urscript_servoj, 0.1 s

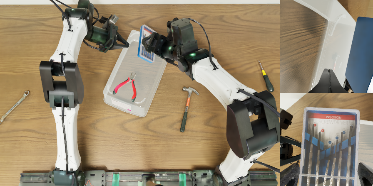R joints 22 108 76 -8 -20 43, 467 -13 150, 54 57 -62, -1 -73 -68, 69. L joints -4 145 130 -71 59 -5, 490 82 113, -2 -85 -52, 2 -52 85, 0. Camera 26 35 898, 32 -1 -95, -1 -100 0
servoj([0.3795, 1.8862, 1.3210, -0.1330, -0.3435, 0.7546]) # right
rq_move(67) # right
servoj([-0.0729, 2.5358, 2.2684, -1.2364, 1.0242, -0.0896]) # left
rq_move(255) # left

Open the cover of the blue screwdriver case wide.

servoj([0.3588, 1.8463, 1.2452, -0.0670, -0.4370, 0.8096]) # right
rq_move(78) # right
servoj([-0.0794, 2.4674, 2.2032, -1.2427, 1.0500, -0.0712]) # left
